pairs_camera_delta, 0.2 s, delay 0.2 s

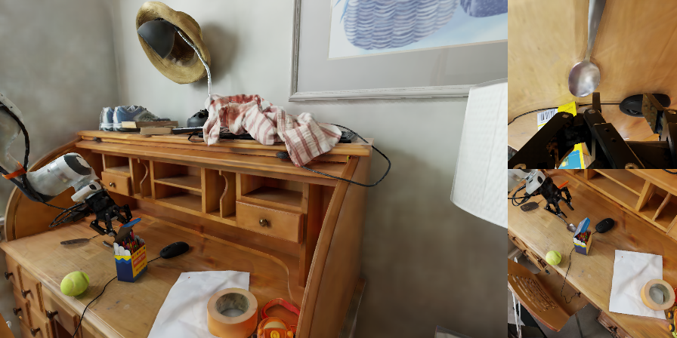R -469 235 901, 61 79 -4, 51 -35 78, 46. Camera 478, 0 -98 -20

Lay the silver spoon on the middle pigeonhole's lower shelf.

position x=-71 y=-9 z=+24 rotation rx=-7.7 ry=+4.7 rz=+10.3 grip=+1
